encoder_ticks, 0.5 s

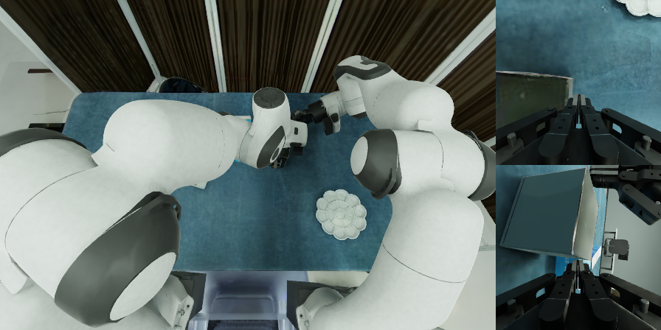R joints -5 51 0 -88 58 90 81, 592 -93 97, -31 88 -35, -13 33 94, 1. L joints -21 17 -12 -130 -10 151 23, 457 -79 111, 0 -17 -98, -100 5 -1, 1. Camera 115 0 870, 38 3 -92, 7 -100 0
1986,2624,2048,1051,2708,3071,2974,1,1805,2239,1906,574,1929,3765,2313,1

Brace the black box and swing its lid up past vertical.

1985,2615,2051,1026,2704,3077,2960,0,1806,2230,1910,581,1931,3750,2308,0
